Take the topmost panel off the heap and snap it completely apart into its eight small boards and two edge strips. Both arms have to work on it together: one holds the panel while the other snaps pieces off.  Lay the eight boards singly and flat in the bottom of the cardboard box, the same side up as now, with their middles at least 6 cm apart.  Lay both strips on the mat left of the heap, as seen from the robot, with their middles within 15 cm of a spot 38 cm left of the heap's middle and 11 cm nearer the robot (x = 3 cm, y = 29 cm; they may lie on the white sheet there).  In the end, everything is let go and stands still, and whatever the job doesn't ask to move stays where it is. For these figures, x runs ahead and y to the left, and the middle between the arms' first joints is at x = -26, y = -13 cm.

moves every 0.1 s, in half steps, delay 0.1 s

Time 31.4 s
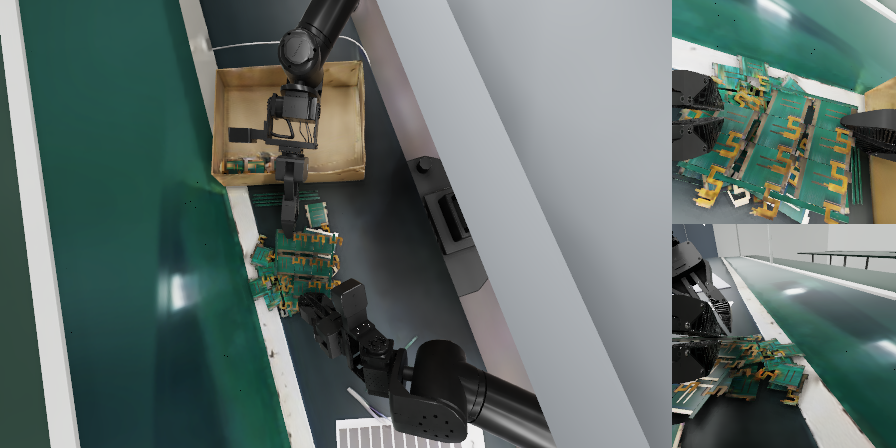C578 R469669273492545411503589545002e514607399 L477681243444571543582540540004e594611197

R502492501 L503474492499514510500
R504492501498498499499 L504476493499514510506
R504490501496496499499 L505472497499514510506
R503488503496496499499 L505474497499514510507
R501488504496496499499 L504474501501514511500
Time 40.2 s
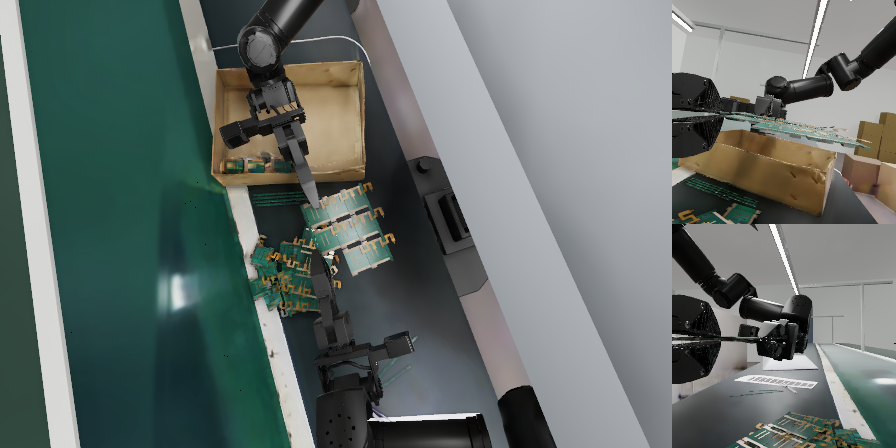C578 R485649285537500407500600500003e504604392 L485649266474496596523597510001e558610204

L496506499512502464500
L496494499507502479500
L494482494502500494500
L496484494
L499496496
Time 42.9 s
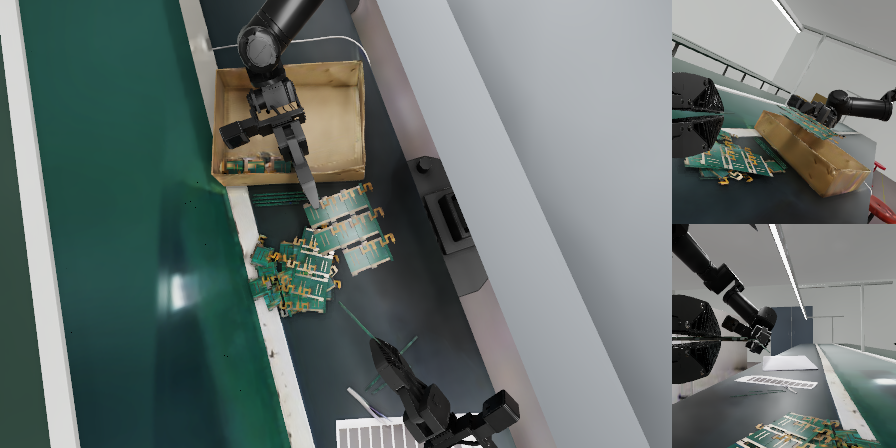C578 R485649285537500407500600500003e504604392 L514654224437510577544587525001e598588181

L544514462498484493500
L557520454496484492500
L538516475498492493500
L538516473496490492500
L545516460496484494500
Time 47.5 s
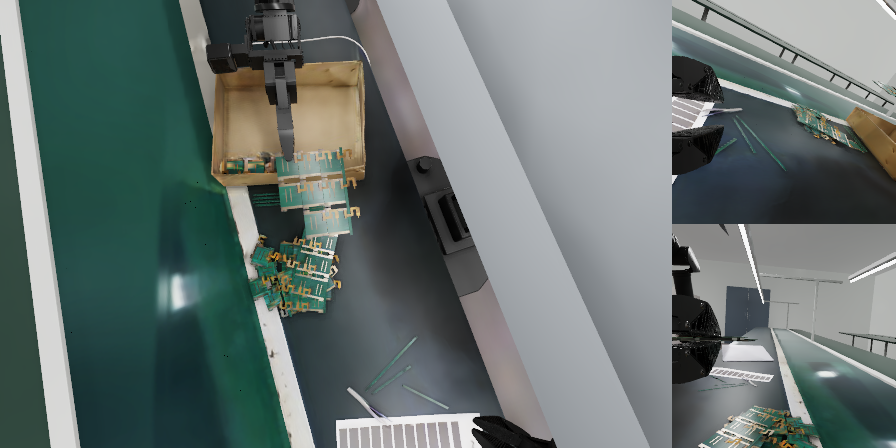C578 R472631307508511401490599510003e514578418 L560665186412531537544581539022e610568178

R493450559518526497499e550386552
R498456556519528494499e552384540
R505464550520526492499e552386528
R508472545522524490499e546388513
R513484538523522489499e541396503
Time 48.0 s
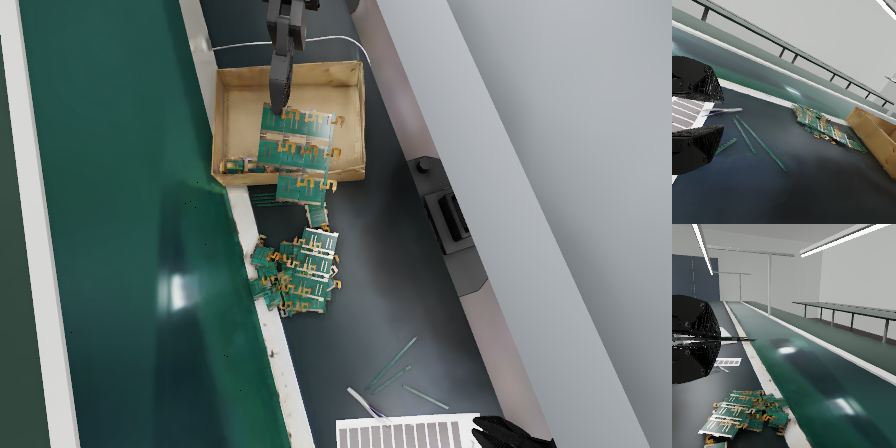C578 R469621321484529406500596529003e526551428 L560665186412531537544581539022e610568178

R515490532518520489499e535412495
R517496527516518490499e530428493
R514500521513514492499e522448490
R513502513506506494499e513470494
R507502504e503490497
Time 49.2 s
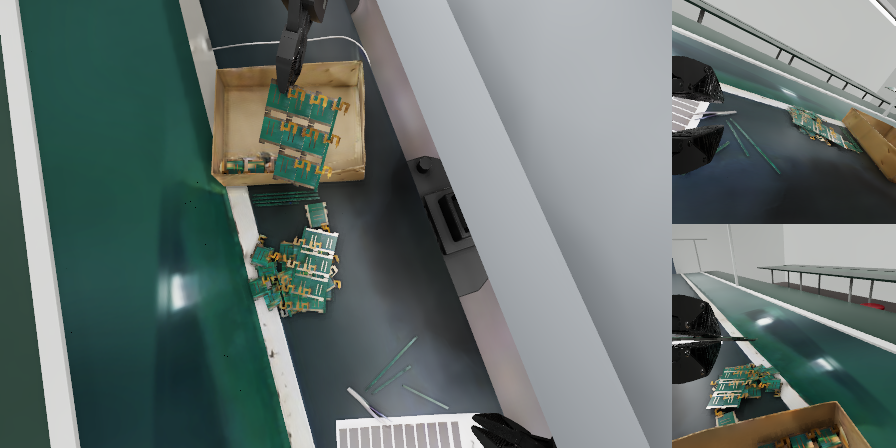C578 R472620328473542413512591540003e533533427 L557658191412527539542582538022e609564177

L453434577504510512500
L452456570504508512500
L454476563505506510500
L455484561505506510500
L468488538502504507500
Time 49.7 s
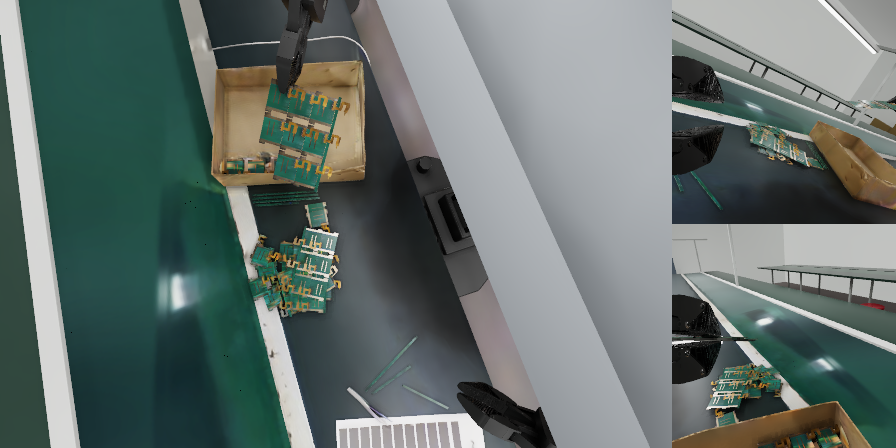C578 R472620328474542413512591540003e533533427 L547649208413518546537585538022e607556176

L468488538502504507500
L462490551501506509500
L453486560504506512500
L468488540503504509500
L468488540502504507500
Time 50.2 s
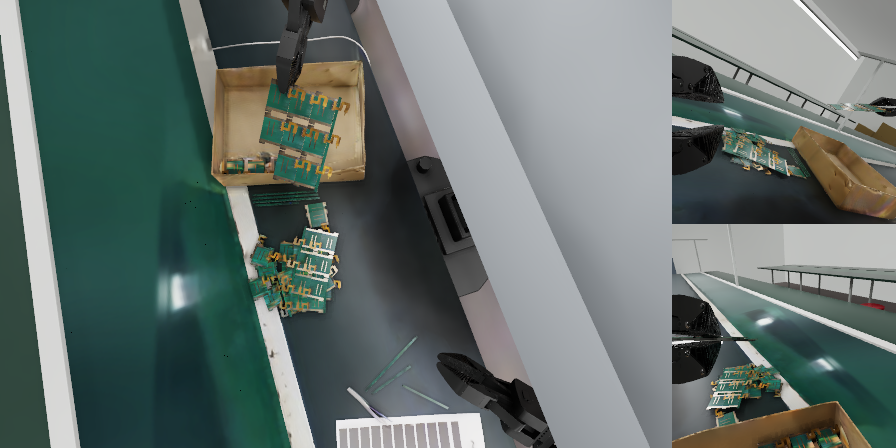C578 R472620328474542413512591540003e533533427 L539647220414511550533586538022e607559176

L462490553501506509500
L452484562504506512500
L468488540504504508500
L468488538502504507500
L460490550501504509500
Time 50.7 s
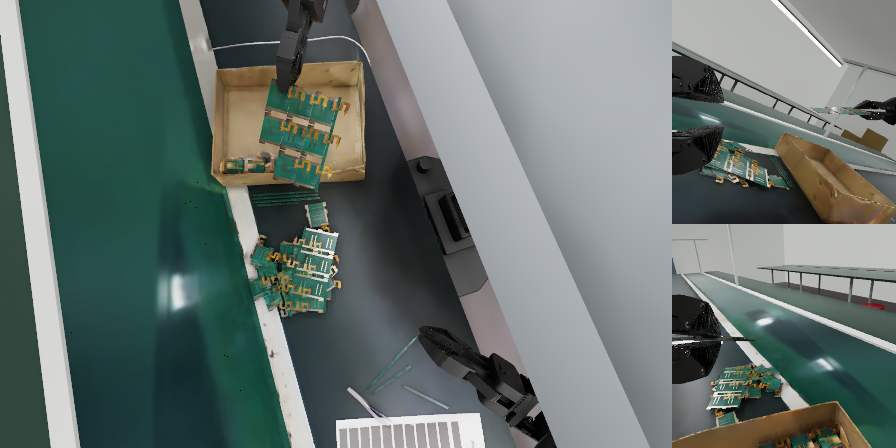C578 R472620328474542413512591540003e533533427 L531646231416506554530588537022e608565177

L454484563504506512500
L469488542504504508500
L467488537502504507500
L460490550501506509500
L453484560503506511500
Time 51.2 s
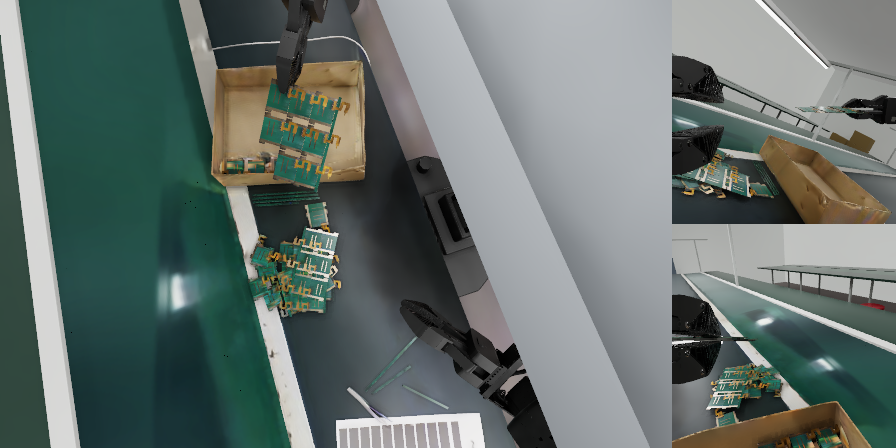C578 R472620328474542413512591540003e533533427 L522644244419499558526589538022e609573178

L468486540502504507500
L468486538503504509500e508540513
L462488551503504509500e510556520
L456486557503504509500
L469488536502504507500
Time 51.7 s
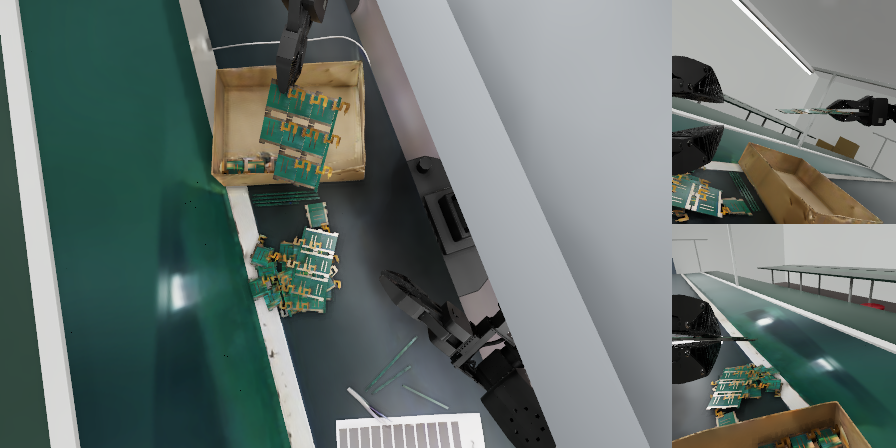C578 R472620328474542413512591540003e533533427 L513642258422493562522590538022e609585182

L467488536503504509500
L461492548501504509500
L455486559503504509500
L468488538504504508500
L469490536502504507500
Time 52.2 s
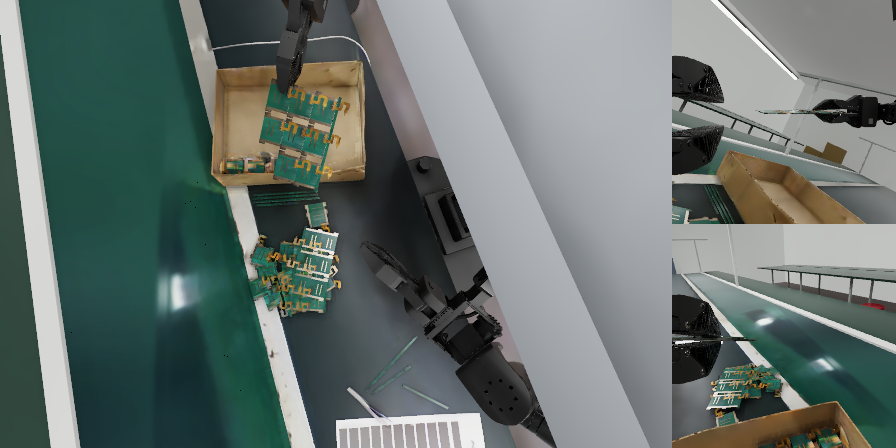C578 R472619328474542413512591540003e533533427 L505640269425486564517590540022e607597188

L461492548499506508500
L454484556503506509500
L470490532503502505500
L468490532503502505500e487534525
L458488543
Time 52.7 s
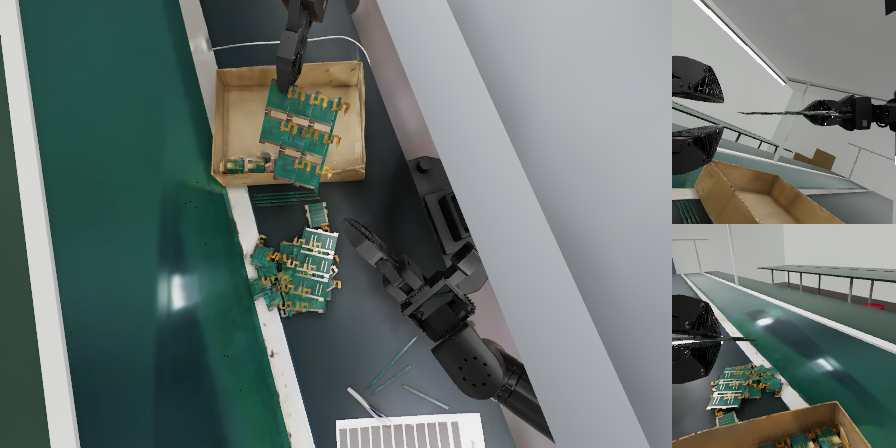C578 R472619328474542413512591540003e533533427 L497639280428482567514591539022e602607194

L455480542503502505500
L456480536503502505500
L461486536
L467488531499502502500
L474490523499500502494
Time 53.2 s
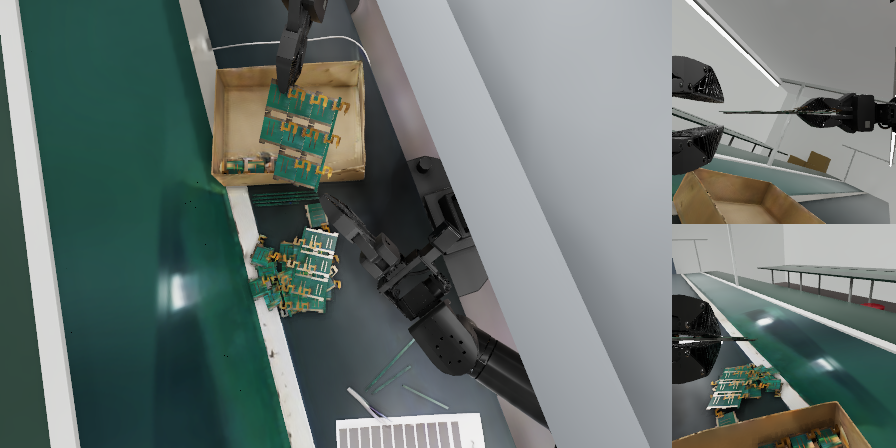C578 R472619328474542413512591540003e533533427 L487635290430479568513591540022e596615200

L477492518499500502494
L484494518
L485494512
L487496508500500500494
L489496507500500500494
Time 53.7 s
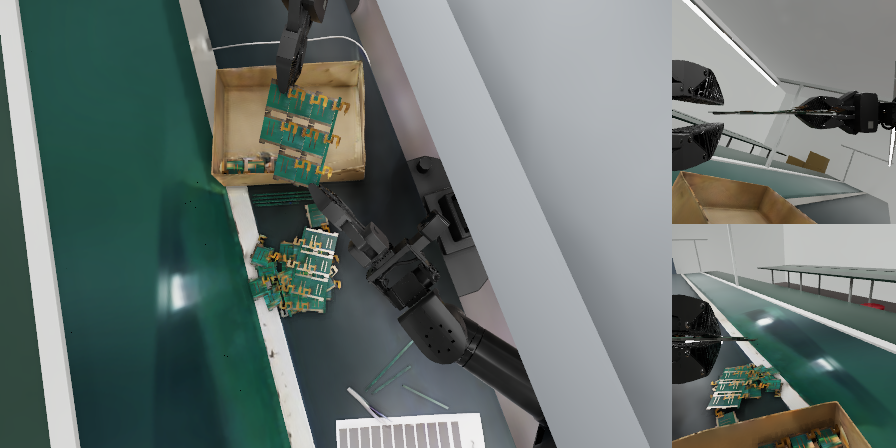C578 R472619328474542413512591540003e533533427 L483634294430479568512591540015e593617203

L489496507
L489496507
L490496505
L492498506
L495498503500500500489
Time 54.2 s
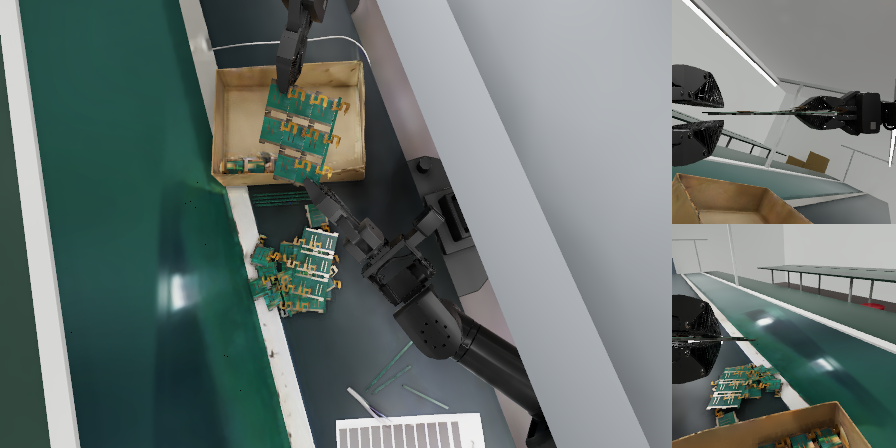C578 R472619328474542413512591540003e533533427 L481633296430479568512591540011e592618205

L497500501500500500489
L498500499500500500494
hold
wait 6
R500502500496508486498
R501504503492514472499
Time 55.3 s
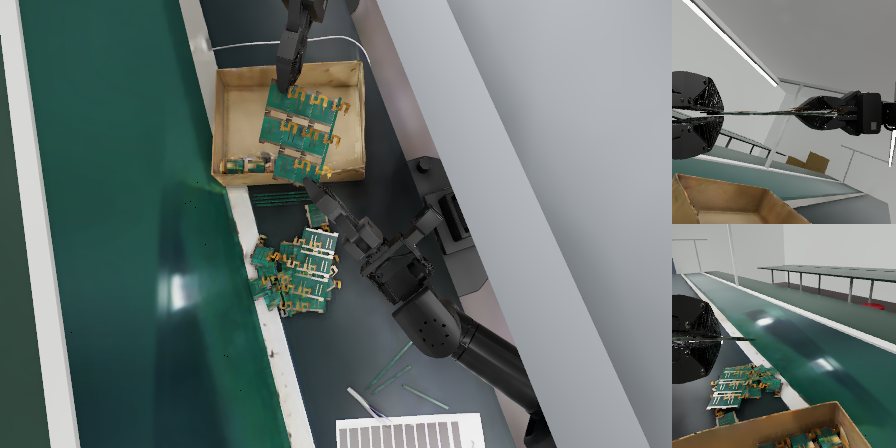C578 R471620328473542413517591539003e533533427 L480633296430479568512591541002e591619205

R501504503492516468498
R499504502489516469499
R496502501489516469499
R495504503490516467499
R497500508496502492499
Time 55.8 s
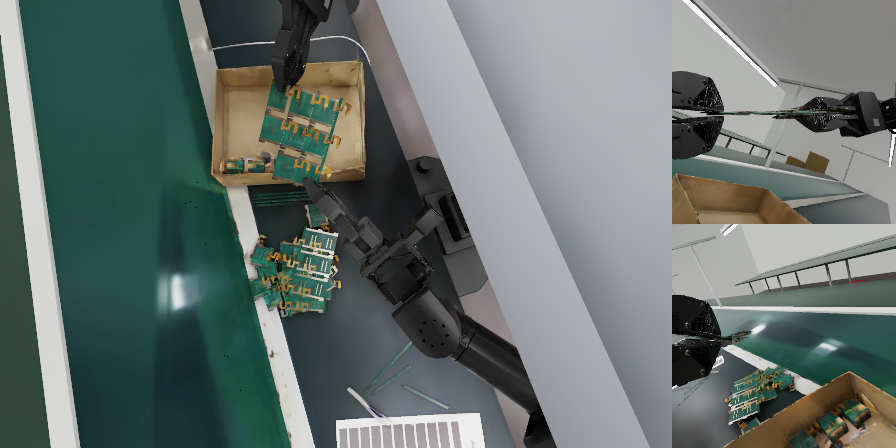C578 R471620328473543414548584526002e532533427 L480633296430479568512591540002e591619205

R496496511505490516499
R496488513509488524499
R495480515508488526499
R497488509504494514499
R497496503
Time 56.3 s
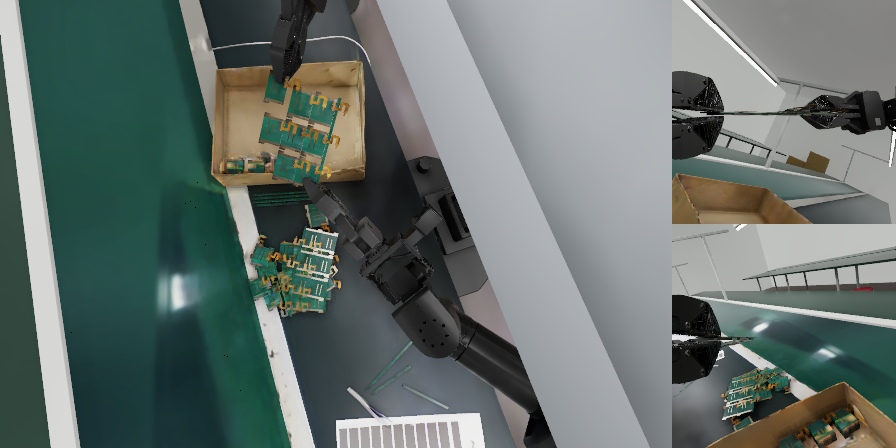C578 R470618331473542413532589533003e533532427 L480633296430479568512591540003e591619205

hold
hold
R497508501504498501499e496506501
R489530501510494501498e484522503
R479560501518488504498e468548506
R465584505524486504498e460570506
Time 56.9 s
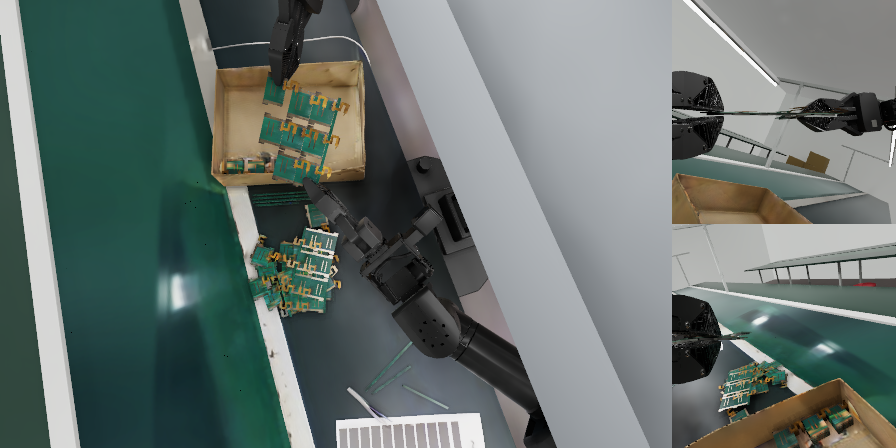C578 R468624332477548416529586541003e531537427 L480633296430479568512591540003e591619205

R448600510528488503498e456586505
R433608518532492506498e458600499
R425614528532498504499e466608495
R424616538533504502499e474610489
R426612547531510502499e482606484
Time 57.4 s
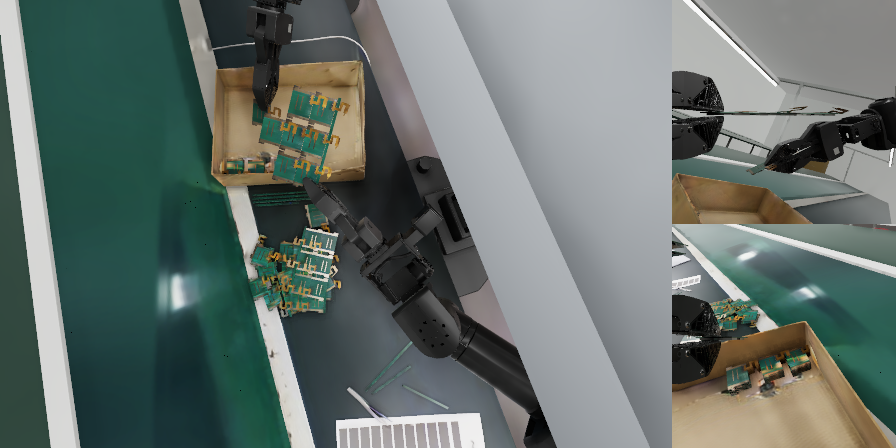C578 R455650337480569431524572565003e522558427 L480633296430479568512591540003e591619205

R439604551528514499499e492600480
R458594556523516493498e502586482
R477574545517514493499e503564484
R484544529509510497498e504538489
R494518513e502516494
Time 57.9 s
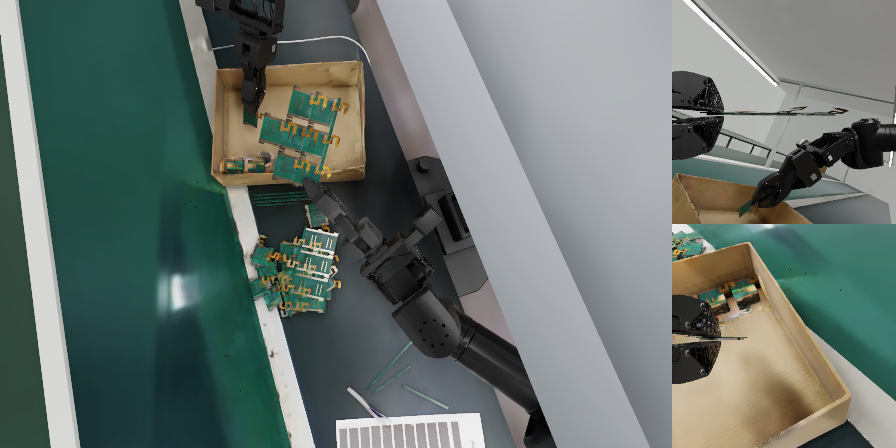C578 R443674350477583450534555576003e520579423 L480633296430479568512591540003e591619205

R496504505
hold
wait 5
R500508500
R500516500
R501520498
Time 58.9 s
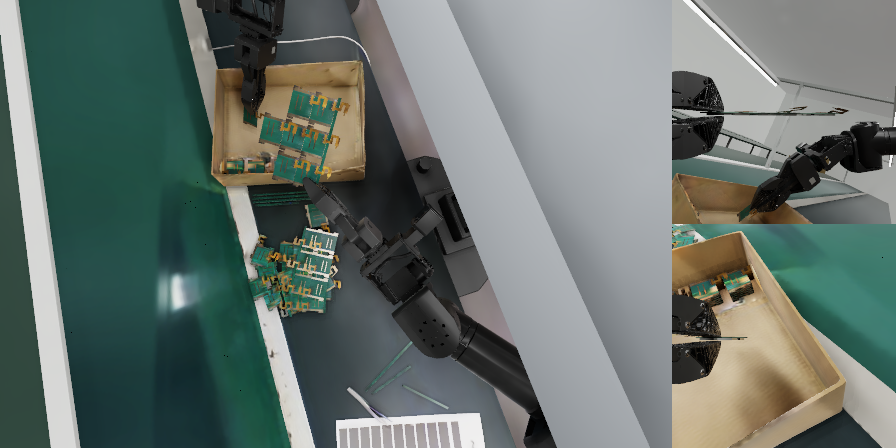C578 R443676351476584451535555576003e521582422 L480633296430479568512591540003e591619205

R501520498
R501512498
R500508500500500500514
R500508500500500500507
R504506506508500494519
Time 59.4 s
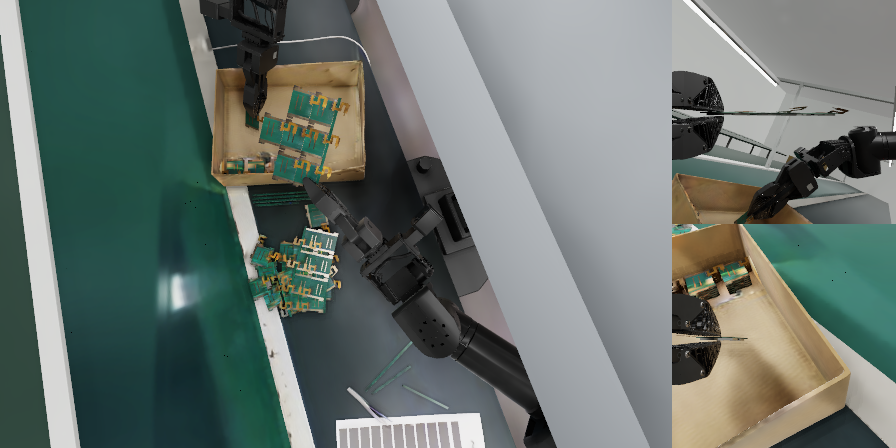C578 R443679351476584451535554576006e521584421 L480633296430479568512591540003e591619205

R505502510518500491515
R502494507517500493511
R501494498508500496500
R503496499505500497506
R505496504510500495506
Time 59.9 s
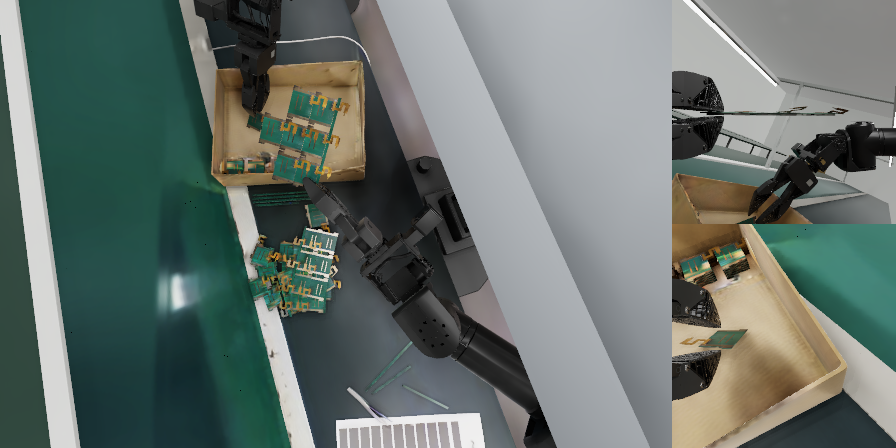C578 R444680354481591462538542582024e519585420 L480633296430479568512591540003e591619205

R503494503510500495500
R500492500509500497500
R503494503510500495500
R503496499506500496500
R500488500
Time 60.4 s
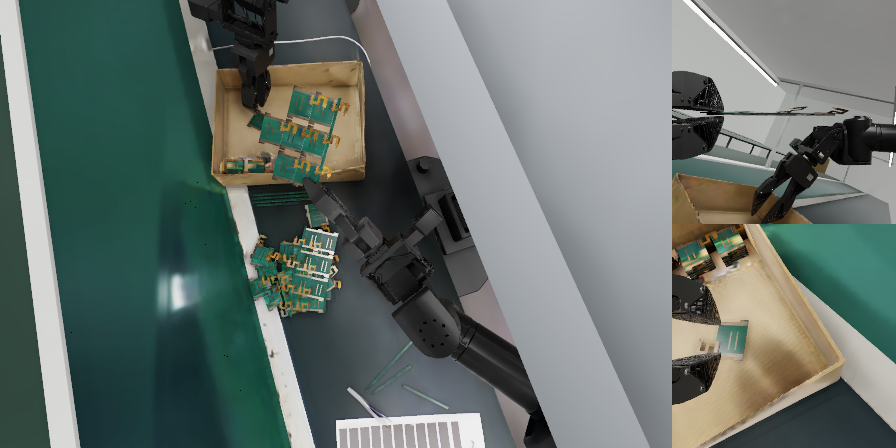C578 R445679355485595471540532586027e518585419 L480633296430479568512591540003e591619205

R505480504
R503484505
R499494504
hold
hold
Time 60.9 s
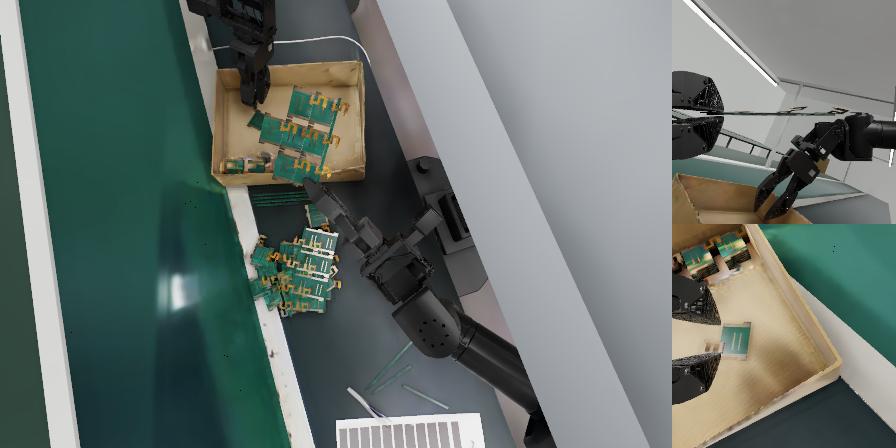C578 R445677356486595471540532586027e518580421 L480633296430479568512591540003e591619205

R500484494497496503500e501488504
R505444478487488506500e499458516
R517396461479478508500e500420525
R537358451472470508500e507388530
R567336444468466506500e520368530
R595330447468470502500e535358522
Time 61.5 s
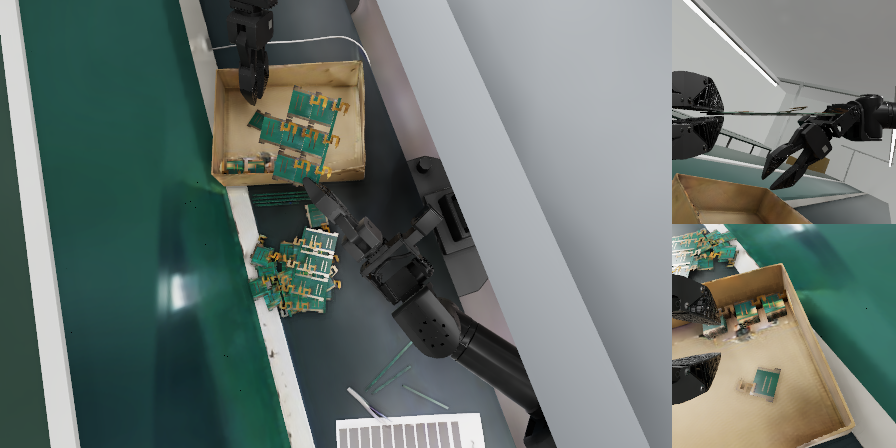C578 R454648344490585448519553583027e521562425 L480633296430479568512591540003e591619205

R613338451468476496500e546362513
R614360460472480491500e548380501
R594392470478486491500e544410495
R556436485487494494500e531446495
R523476495494498498500e515478499
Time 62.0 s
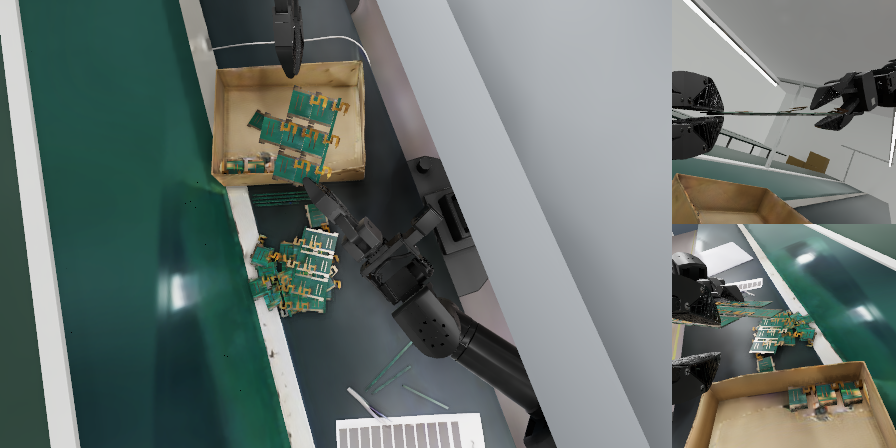C578 R478616334503570429511571570028e529537427 L480633296430479568512591540003e591619205

R506496500
hold
hold
hold
R501504492485502499495
R499510483470504501495
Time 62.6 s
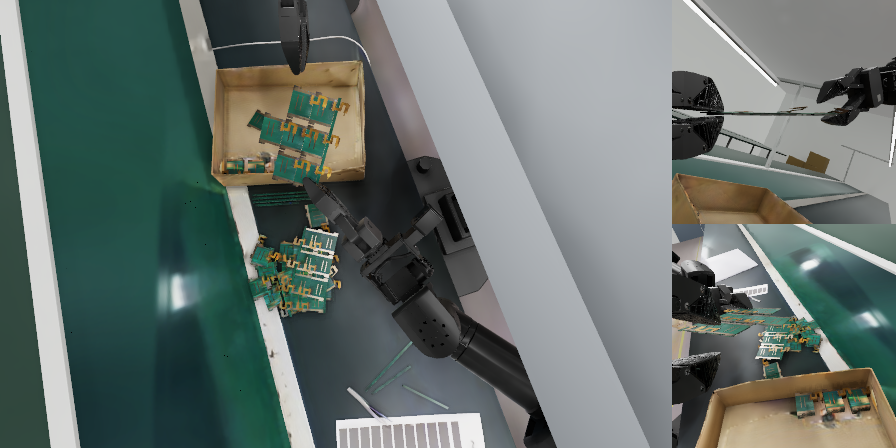C578 R479615333503566425511575566027e530536427 L480633296430479568512591540003e591619205

R502518482466504499491
R499516483466506499493
R499510491481504500500
R499512491485502499495
R495508484479504501500
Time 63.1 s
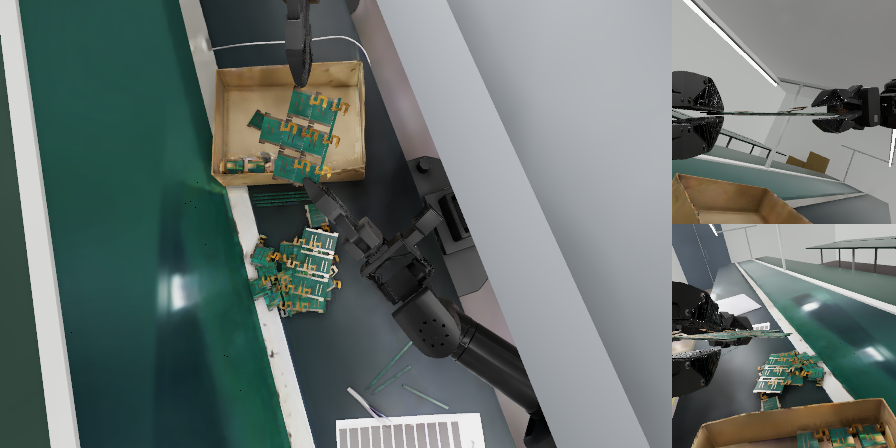C578 R479617329500546411512588545018e530542428 L480633296430479568512591540003e591619205

R499512489485504499500
R502510494496500499495
R499508491
R498506493
R497502497500502500488
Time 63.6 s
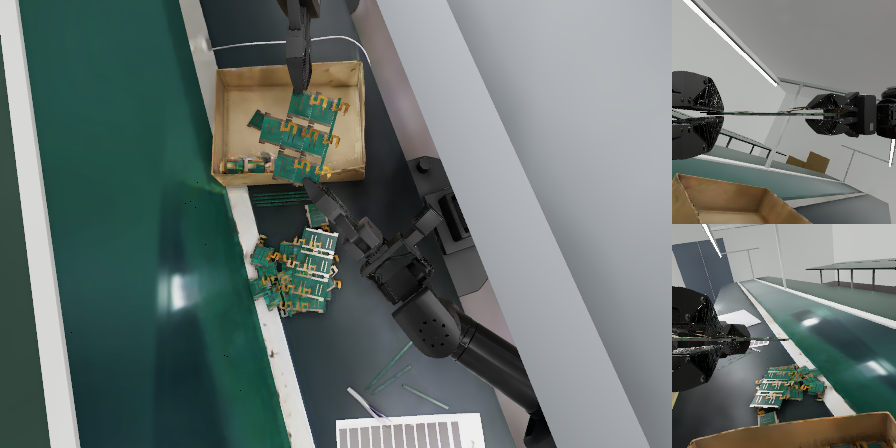C578 R479620327500540408513591539012e528546429 L480633296430479568512591540003e591619205

R498502499500502500488
R501500498500500500494
hold
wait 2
R500504500494506485499
R501506503490514472498
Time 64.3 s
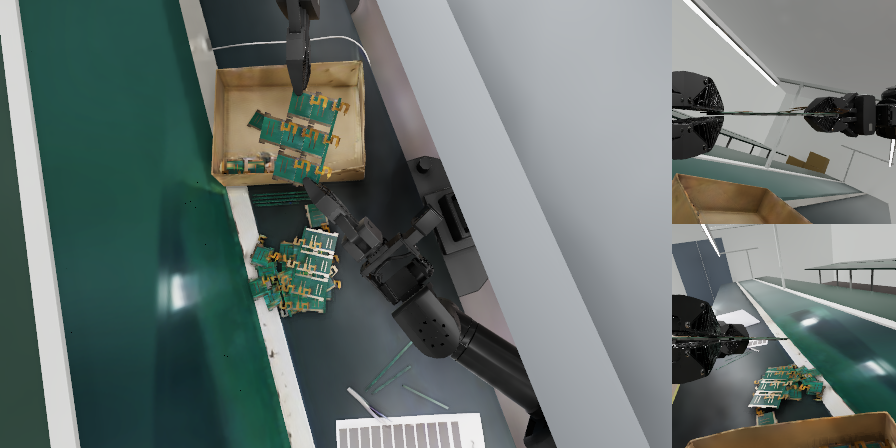C578 R479620327499539408516591538003e528546429 L480633296430479568512591540003e591619205

R501508503490516467498
R501506503490516467499
R497506501488516467499
R495504503488516467499
R496500501492510480499
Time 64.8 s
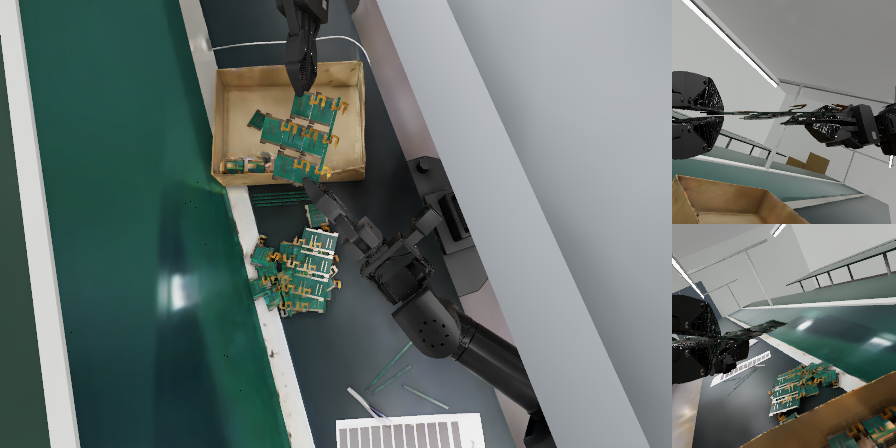C578 R479622328497532405548584526002e526549428 L480633296430479568512591541003e591619205

R496494505501498504499
R499492510506490521499
R494482513506488525499
R496478513506488525498
R495484509503494516498
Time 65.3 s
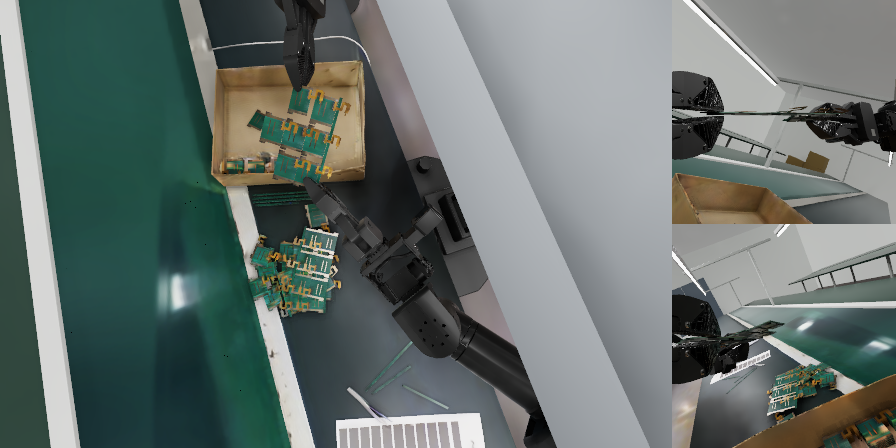C578 R478620330498534406535588532003e527548428 L481633296430479568512591540003e591619205

R497492503
hold
hold
hold
R508538509513496500498e496504499
R535632535538488500498e486518498
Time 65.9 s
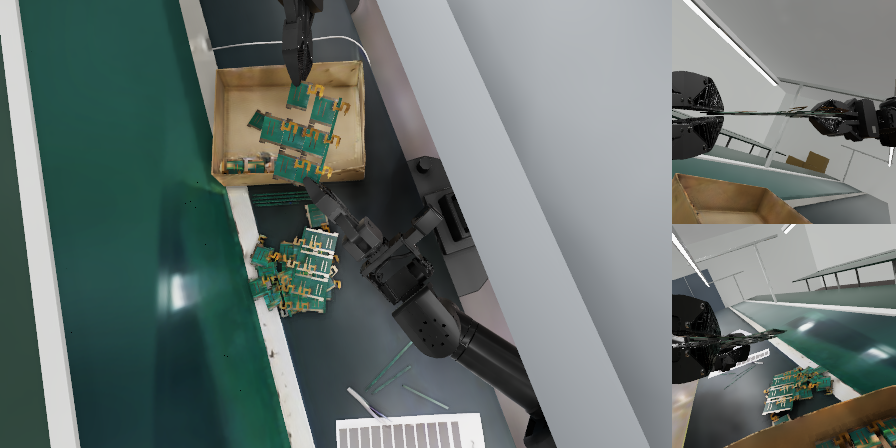C578 R478622331499538408532588536003e527548428 L481633296430479568512591540003e591619205

R565718572561482499498e480534496
R584746602573478497498e480542496
R581708607564480498498e484542497
R556630573540486499498e492530497
R526550530515494499498e496514499
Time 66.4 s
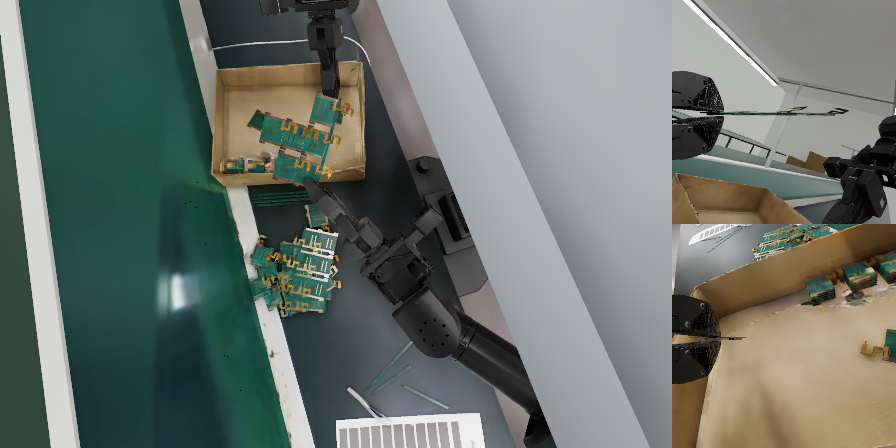C578 R495673354512580442521555581003e524555428 L481633296430479568512591540003e591619205

R503508503
hold
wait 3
R497510501
R499518502
R503520499
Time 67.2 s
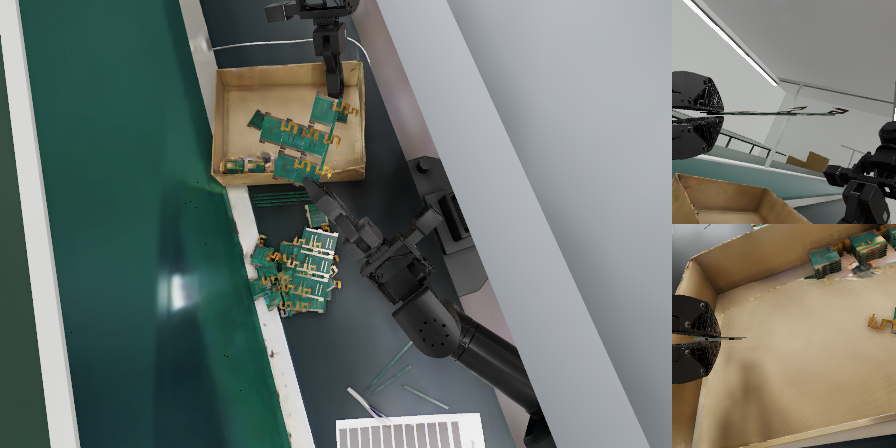C578 R495676355512581443521555581003e523557428 L481633296430479568512591540003e591619205

R503518499
R503512499
R504510501500500500514
R504512501500500500507
R506510506510500495519
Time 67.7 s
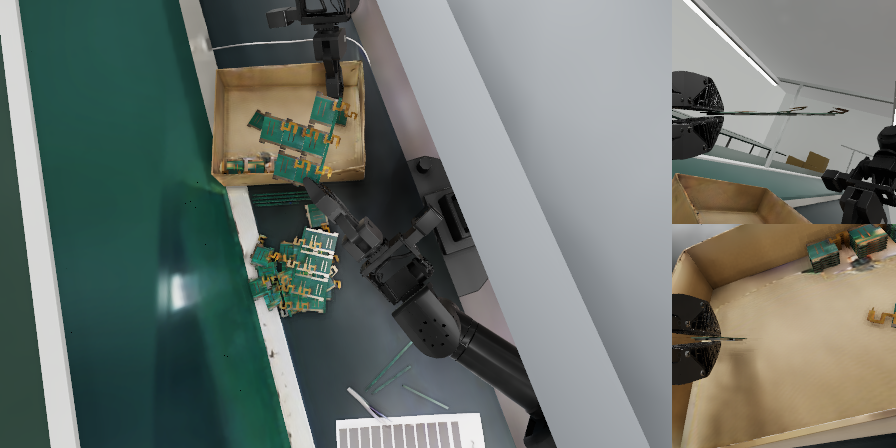C578 R495679355511581442520555581009e523560427 L481633296430479568512591540003e591619205

R507504511519500494515
R503496505518500496511
R503494505516500497509
R501492504512500496506
R503492505512500496500
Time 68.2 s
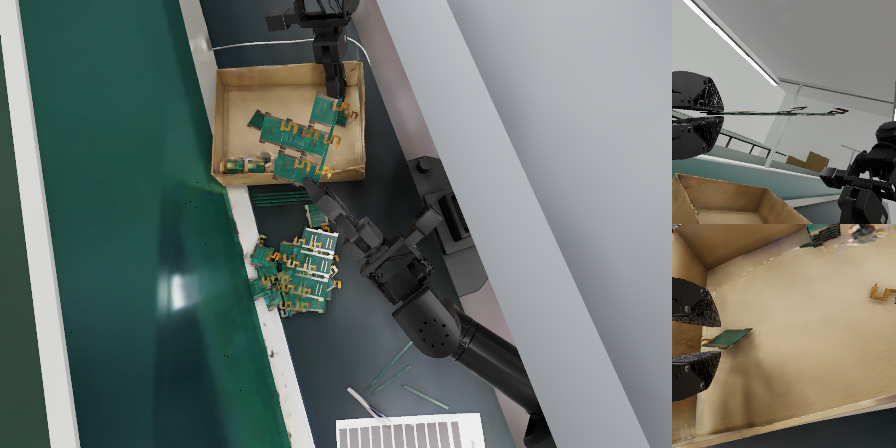C578 R496679358516589457523539589026e523559427 L481633296430479568512591540003e591619205

R501494504511500497500
R504494501509500497500
R501486504
R503476505
R501484504
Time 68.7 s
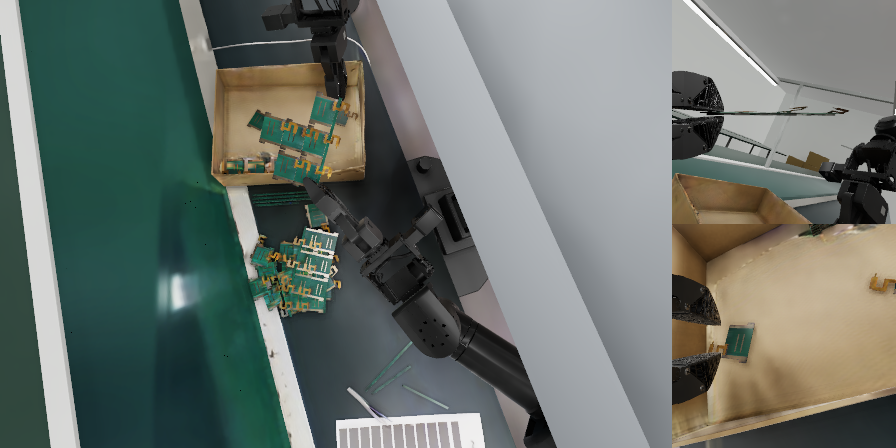C578 R496677360517591463524533591027e523558427 L481633296430479568512591540003e591619205

R503494499
R503498497
R503498497
R503498497
R503498497
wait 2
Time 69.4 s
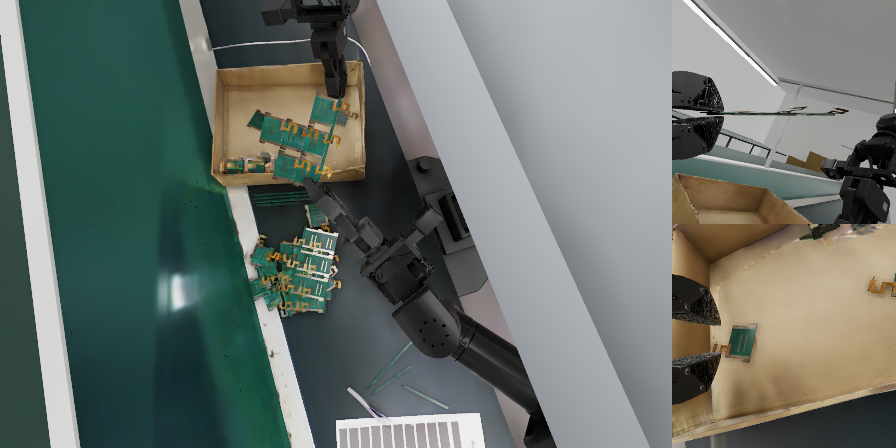C578 R497676360517591463524533591027e524553427 L481633296430479568512591540003e591619205

hold
R485466480492500504500e502482501
R452380434473500512500e510438501
R432284393455498523500e530394499
R445230379446496529500e554376495
R482246395452496524500e570392493
R502332435470496515500e555432493
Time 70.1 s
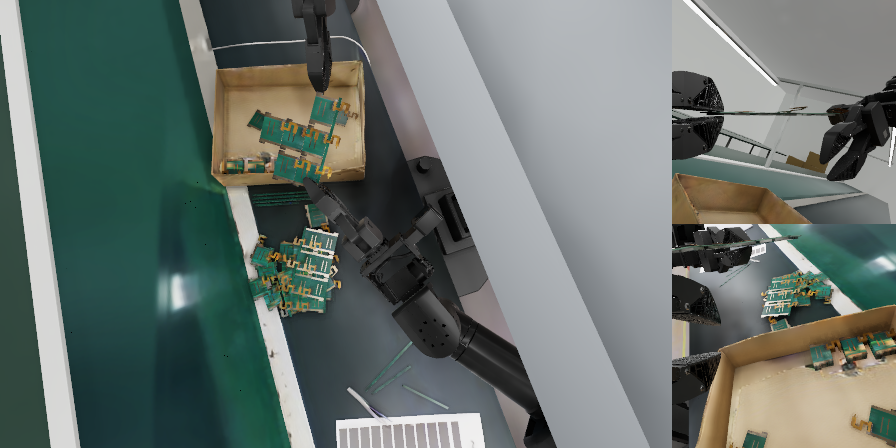C578 R487624334505572431515568572027e530536427 L481633296430479568512591540003e591619205

R504434476489498509500e524474497
R501488496
hold
R497502503
R497502503
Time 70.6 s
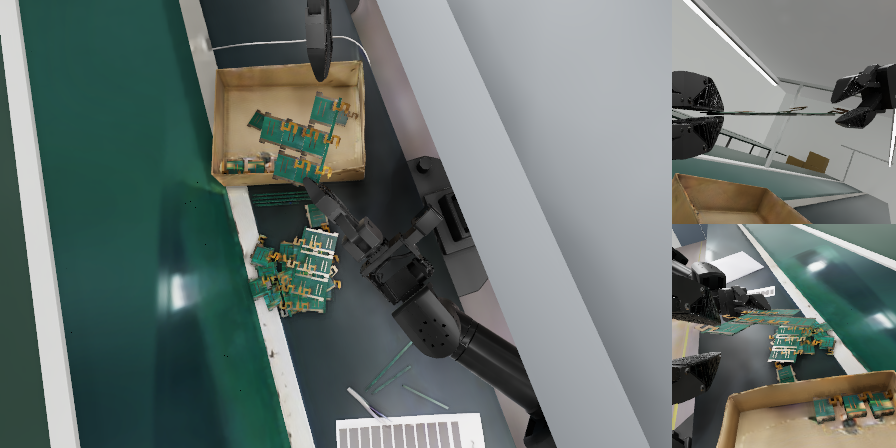C578 R488616331503568427512572568027e536531427 L481633296430479568512591540003e591619205

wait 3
R499504491485502499495
R499510483472502501495
R502514480468504500492
R502512480466504499494
R504510489481502500500
R501510490485502499494
